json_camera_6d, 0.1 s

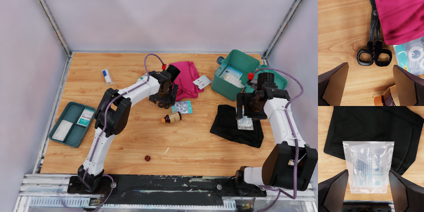R 370 45 944, -1 15 99, 100 5 0, 64. L 20 -20 1099, 9 16 98, 97 20 -12, 72. Camera 979, -1 -50 -87
{"right": {"position": [0.370, 0.045, 0.944], "rotation": [0.048, -0.987, 0.152, 0.999, 0.048, -0.001], "gripper": 0.064}, "left": {"position": [0.020, -0.020, 1.099], "rotation": [0.214, -0.968, 0.134, 0.973, 0.198, -0.120], "gripper": 0.072}}

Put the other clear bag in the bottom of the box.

{"right": {"position": [0.374, -0.018, 0.946], "rotation": [0.198, -0.979, 0.044, 0.977, 0.193, -0.090], "gripper": 0.023}, "left": {"position": [0.024, -0.012, 1.113], "rotation": [0.200, -0.973, 0.118, 0.975, 0.186, -0.120], "gripper": 0.072}}
